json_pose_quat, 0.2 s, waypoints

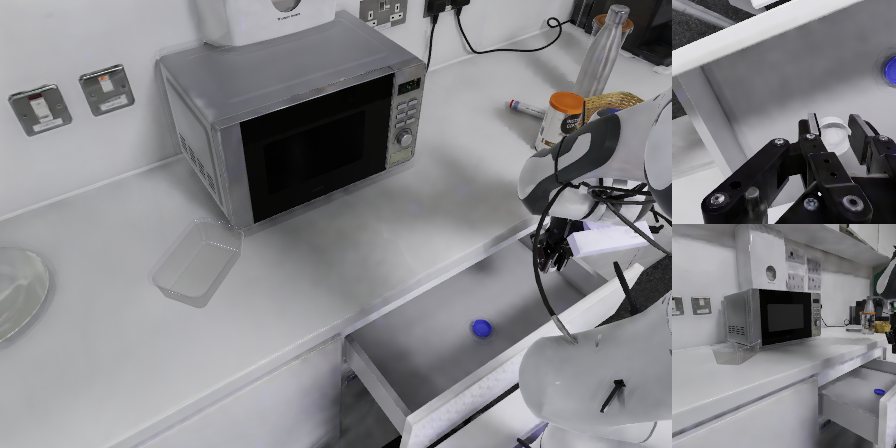R 274 -264 -29, 0 0 -100, 34 94 0, 29. Camera -54 444 741, 59 -38 -71, -53 -85 0
{"arm": {"position": [0.274, -0.264, -0.029], "rotation": [0.000, 0.175, 0.985, 0.001], "gripper": 0.029}}

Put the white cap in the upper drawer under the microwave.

{"arm": {"position": [0.279, -0.272, -0.116], "rotation": [-0.001, 0.171, 0.985, -0.002], "gripper": 0.000}}
